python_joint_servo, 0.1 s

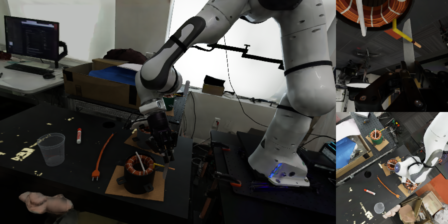R joints -23 28 23 -126 24 117 -152, 403 123 167, -48 52 -71, -72 -69 -1, 19. Camera 406 577 572, 6 -90 -44, -98 -14 16
arm.servo_j([-0.396, 0.488, 0.401, -2.195, 0.421, 2.039, -2.660])
arm.gripper.move(0.019)

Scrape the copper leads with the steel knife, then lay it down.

arm.servo_j([-0.414, 0.460, 0.409, -2.237, 0.402, 2.034, -2.665])
arm.gripper.move(0.000)
